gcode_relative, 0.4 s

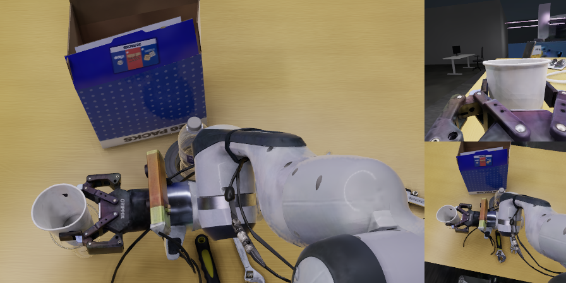R 423 415 157, -19 98 11, 98 19 -6, 75. Camera 90 139 1001, 50 3 -86, 6 -100 0

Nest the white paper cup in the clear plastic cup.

G91 G1 X0.0 Y0.1 Z-12.5 A-0.1 B0.0 C-0.2 S74.5
